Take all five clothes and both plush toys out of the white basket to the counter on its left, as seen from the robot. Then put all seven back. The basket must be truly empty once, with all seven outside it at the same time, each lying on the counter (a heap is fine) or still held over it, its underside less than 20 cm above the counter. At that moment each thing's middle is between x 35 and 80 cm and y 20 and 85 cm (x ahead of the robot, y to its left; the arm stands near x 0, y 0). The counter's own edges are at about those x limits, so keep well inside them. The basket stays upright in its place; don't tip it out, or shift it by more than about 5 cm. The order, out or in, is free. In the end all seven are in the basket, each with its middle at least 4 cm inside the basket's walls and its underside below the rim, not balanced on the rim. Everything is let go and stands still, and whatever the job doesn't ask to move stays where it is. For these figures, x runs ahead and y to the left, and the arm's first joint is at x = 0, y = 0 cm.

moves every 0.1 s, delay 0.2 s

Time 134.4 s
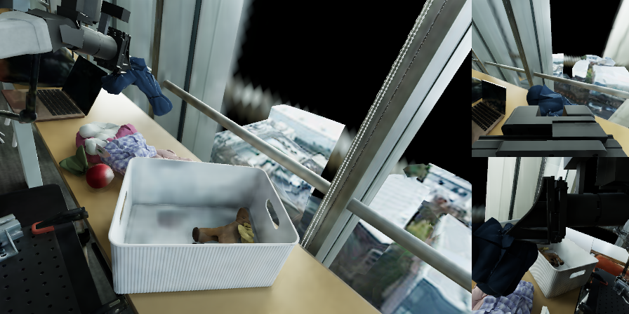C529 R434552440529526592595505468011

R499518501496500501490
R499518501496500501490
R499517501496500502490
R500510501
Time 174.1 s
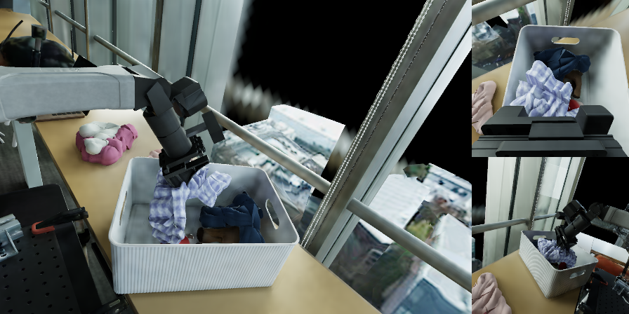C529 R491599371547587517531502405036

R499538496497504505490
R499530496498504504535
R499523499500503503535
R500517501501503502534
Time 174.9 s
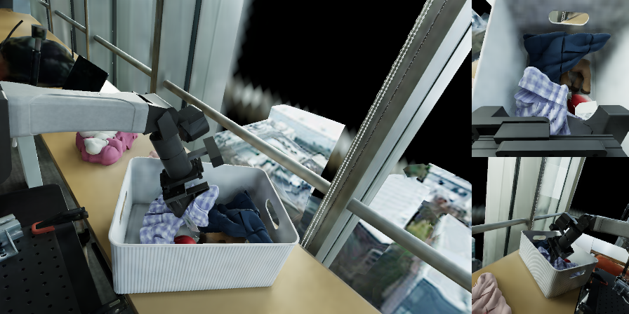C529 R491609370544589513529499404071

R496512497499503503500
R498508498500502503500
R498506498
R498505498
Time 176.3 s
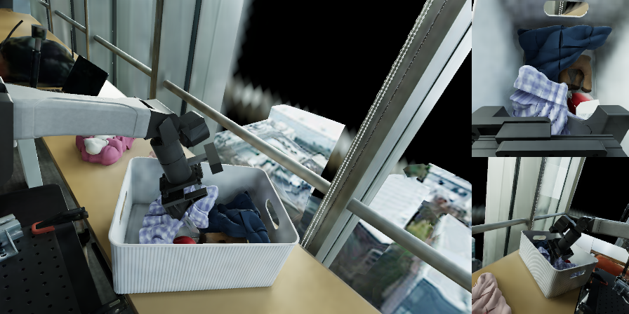C529 R490612369542590511526499403071

R492418499509497489500
R492396501513495484500
R488392509515491481500
R483399515515487482500
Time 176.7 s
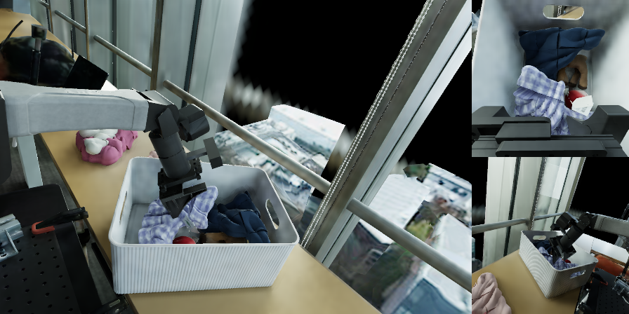C529 R489603368544589512526500403071

R466428529510481487500
R450454544505475492500
R435471557502470494500
R427475562502467495500
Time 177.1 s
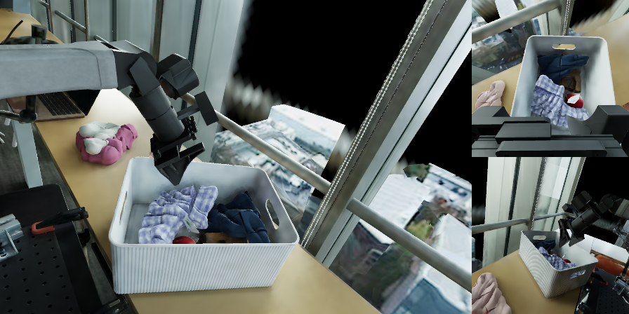C529 R485584371551582525535506406071

R425475560504466494500
R428475557505467493500
R431474557509468491500
R432474558512468489500
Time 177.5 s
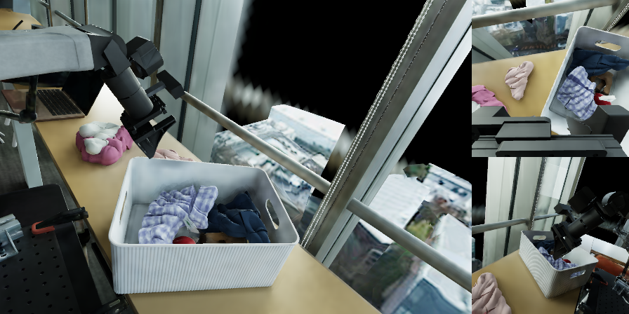C529 R459583392539583540566505425071

R431478561515469489500
R431477561517469489500
R434483561520470488500
R438491560522471488500
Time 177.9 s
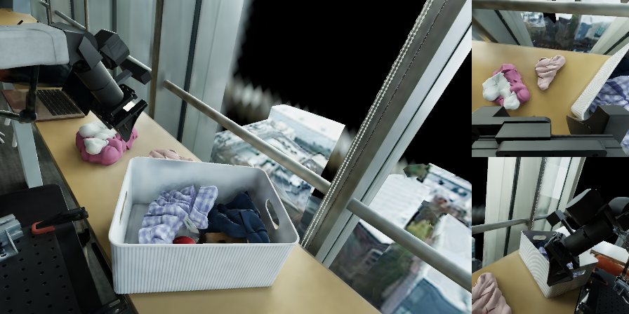C529 R436588409527580554586505449071

R446507554522474488500
R452513553523477489500
R462508548524481490500
R469500548524483491500
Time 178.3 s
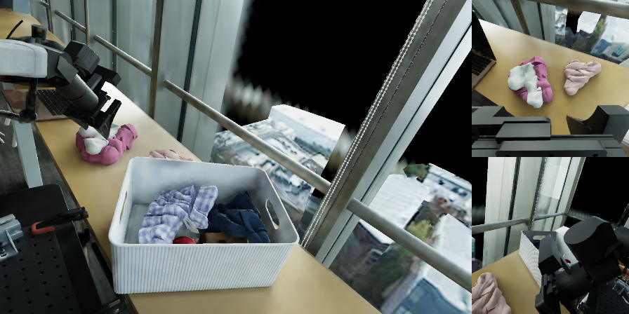C529 R416603421515574565596504473071

R478491542522487492500
R483491535518489493500
R488491523513493494500
R491491516509495496500
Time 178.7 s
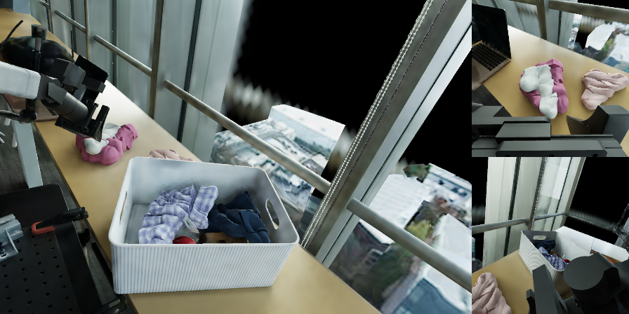C529 R409607429510564576599503485071

R492490511506496496500
R492490509505496497500
R492491508504496497500
R492492507504496497500
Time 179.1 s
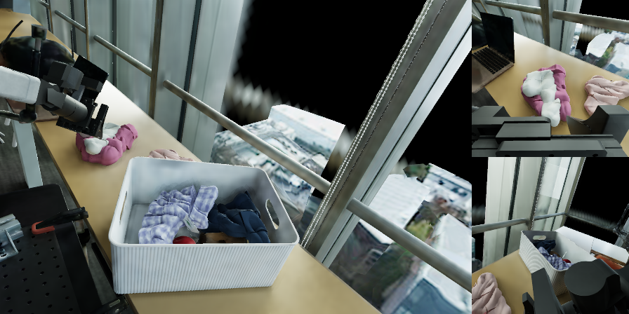C529 R408607432509559580599502487071

R493493506503497498500
R495495504502498498500
R498497502
R501498501
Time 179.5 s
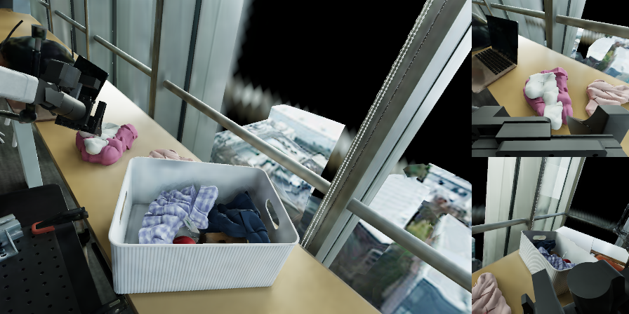C529 R406606434508557582600501491071

R502498500
R502499500
R502499500
R502499500
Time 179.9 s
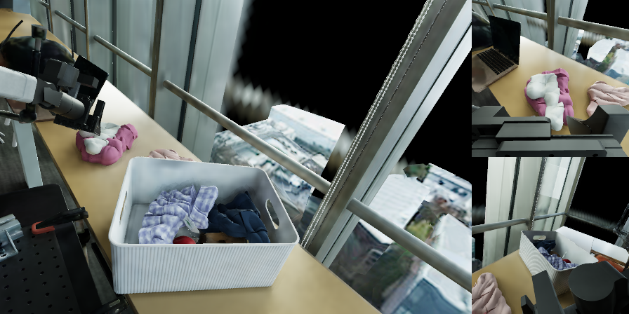C529 R406606434507556582600500491071

R502499500
R502499500
R501499500
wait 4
R502500509
R502502518502500500500
R503505533503500500486
R502508542503500500486
R502513545503500500487
R502518540
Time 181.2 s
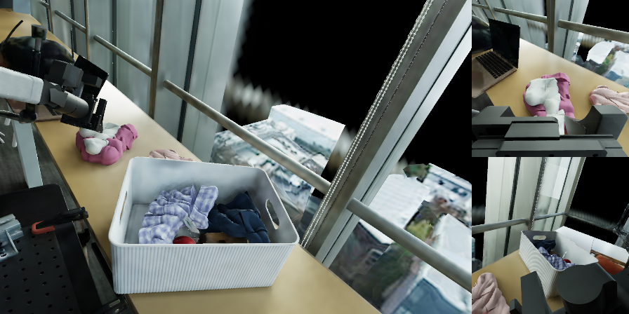C529 R407607444508552585600500491052

R500531526498500501493
R499541517497500501500
R498548507496500501500
R498546507497500501500
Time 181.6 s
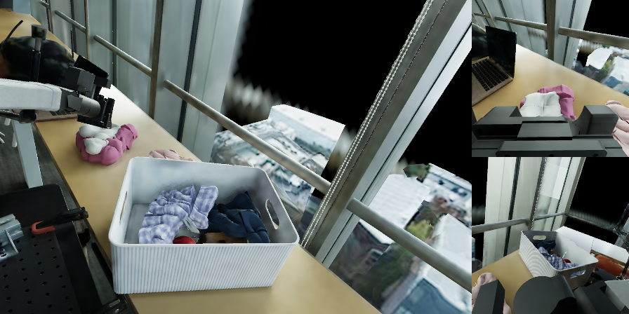C529 R408613456508549587600500491047

R498531508
R497530505
R497531501497499501500
R496531498495499501500
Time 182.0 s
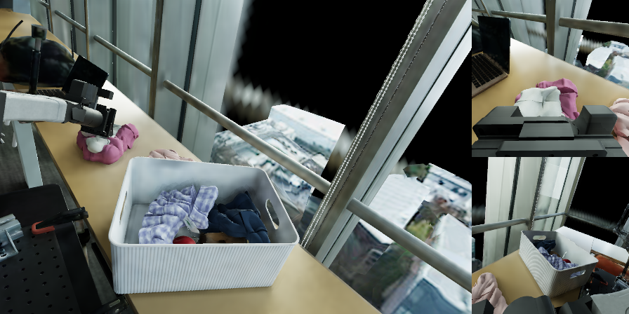C529 R409620459508547588600500491046

R496531496494499501460
R496531495493499501460
R495531493493499502466
R495533491492499502477
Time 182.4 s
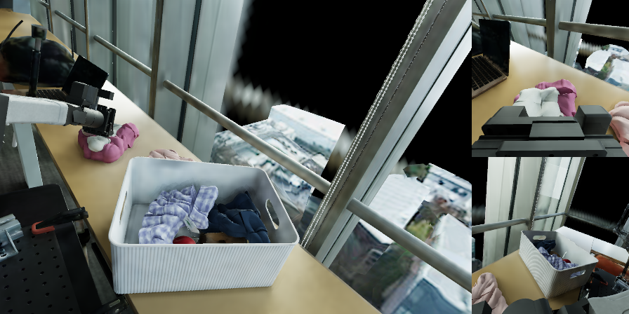C529 R409619461509545589600499491030

R495533491492499502478
R495532491492499502478
R495530491492499502490
R495530491492499502490
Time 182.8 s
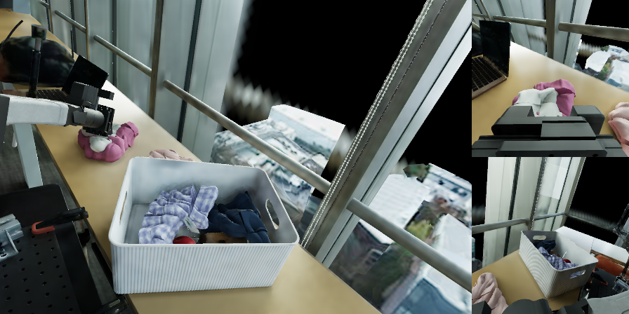C529 R409620461509544589600499491023

R495529491492499502490
R495530491492499502490
R495530491492499502490
R495530491492499502490
R495529491492499502490
R495530491492499502490
R495519491492499502490
R495508491492499502490
R495488491495499502490
R495467491498499501490
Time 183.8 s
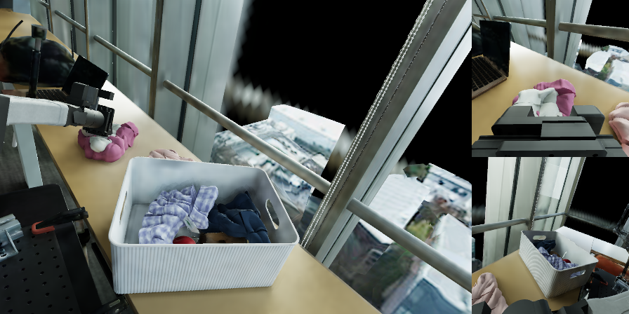C529 R409620461509545589600499491023

R495445488501499501490
R494422485503499501490
R493399474503499501490
R493378468504499501490
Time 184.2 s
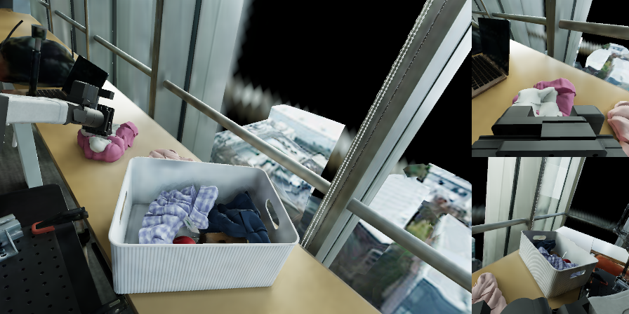C529 R409619459508549587600499491023

R492374464506499500490
R492380462506499500490
R493403468506500500490
R494426473505500501490
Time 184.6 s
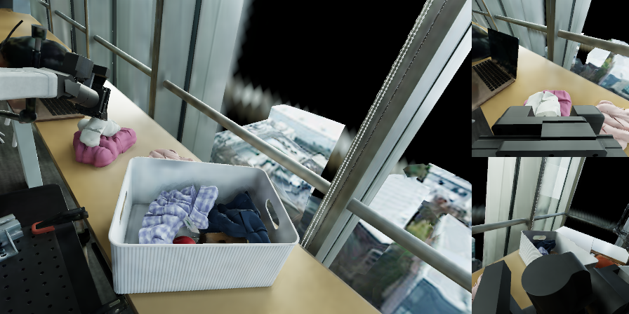C529 R408598452508550586600499491023

R495447482504500501490
R495456487505500501490
R496455491506500500490
R496451494509500500490
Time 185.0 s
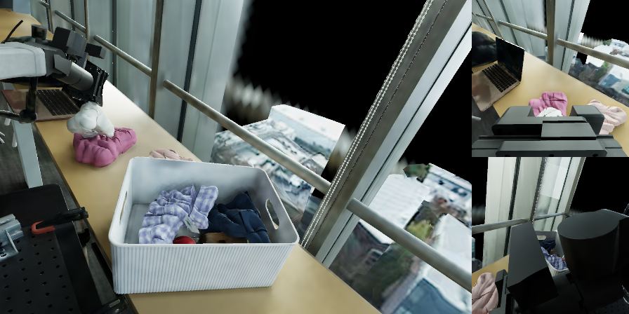C529 R407587446508552585600499491023

R496450495510500500490
R496449496510500500490
R496450496510500500490
R497456497509500500490
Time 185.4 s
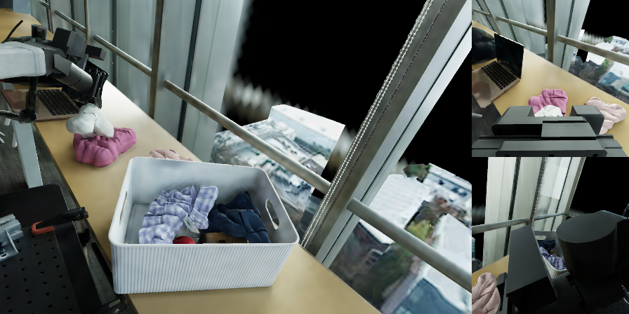C529 R407586445508553585600499491023

R498467498507500500490
R500483500504500500490
R501497502
R501506503
